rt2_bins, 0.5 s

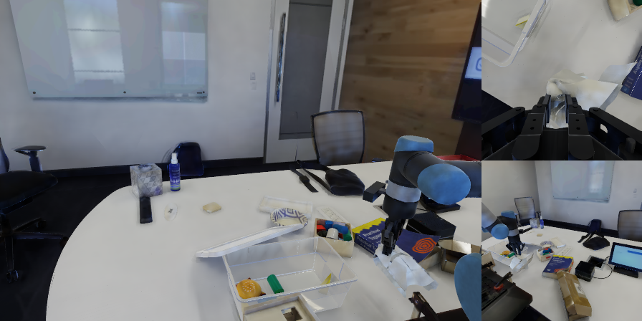R 379 14 183, 0 0 -100, 51 -86 0, 17. Camera -142 603 661, 90 -28 -34, -29 -96 4

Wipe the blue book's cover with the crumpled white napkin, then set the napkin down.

0 231 75 129 128 128 56 255
